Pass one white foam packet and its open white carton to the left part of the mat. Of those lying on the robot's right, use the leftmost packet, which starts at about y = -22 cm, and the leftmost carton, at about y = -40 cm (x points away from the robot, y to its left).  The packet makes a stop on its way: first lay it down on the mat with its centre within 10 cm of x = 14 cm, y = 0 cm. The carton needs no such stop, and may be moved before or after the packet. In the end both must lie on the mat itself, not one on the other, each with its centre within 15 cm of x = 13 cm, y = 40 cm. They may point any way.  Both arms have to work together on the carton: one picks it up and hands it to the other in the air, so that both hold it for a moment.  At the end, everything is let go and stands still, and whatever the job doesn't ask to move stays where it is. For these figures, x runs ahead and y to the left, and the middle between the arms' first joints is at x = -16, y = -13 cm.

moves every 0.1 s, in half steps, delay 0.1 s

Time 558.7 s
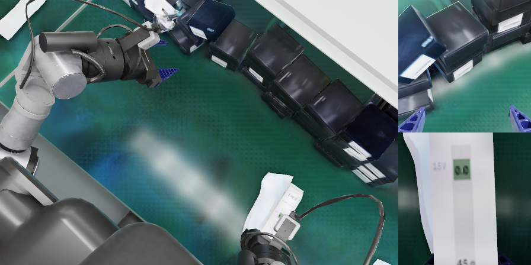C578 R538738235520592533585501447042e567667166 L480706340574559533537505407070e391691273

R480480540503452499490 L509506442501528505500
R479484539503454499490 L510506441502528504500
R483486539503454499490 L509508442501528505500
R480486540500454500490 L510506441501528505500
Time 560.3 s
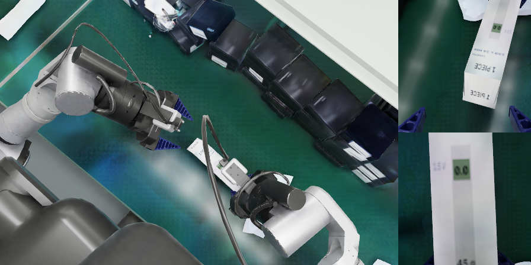C578 R519728268467590528565501576042e572655193 L488711293570568476458511410070e388686280

R487496529500470500490 L506502464502518504500
R495500516500484500490 L504500479502510501500
R501500505 L501500491
L499500497
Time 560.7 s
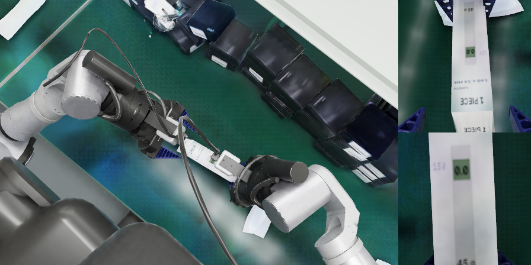C578 R517727272463590522551500586042e570654201 L489711287566569471450512414070e390686283

hold
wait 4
L517524492
L534550483
L536554480
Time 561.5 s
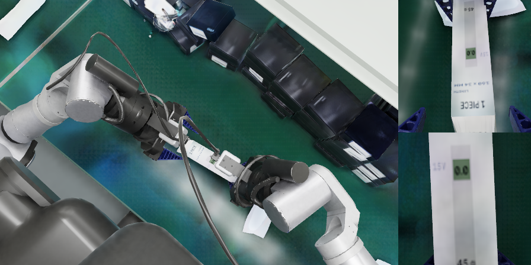C578 R517727272463590522551500586042e570654201 L492715286566569471450513414070e391687281

L531548484
L523534489
L515524491e502498504
L507512497500498500460e496494510
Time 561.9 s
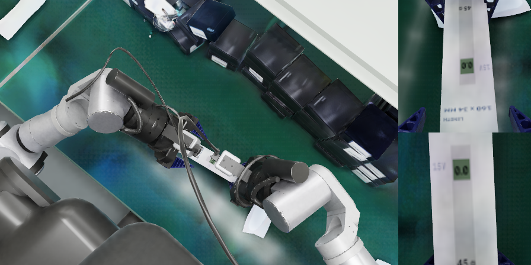C578 R517727272463590522551500586042e570654201 L498723283566569471450512414070e395691279

L499508502501498503460
L497504501499500502473
L500502500500500500488
L499502502502500501488
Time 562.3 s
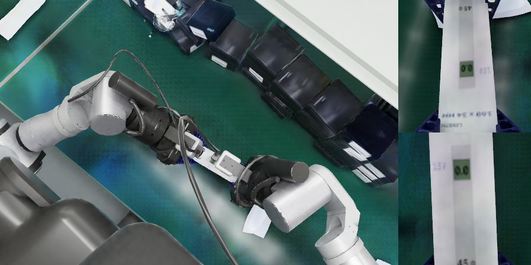C578 R517727272463590522551500586042e570654201 L498724283566569471450512414041e394690279

L499502502502500501489
hold
hold
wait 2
R497500501500502500528
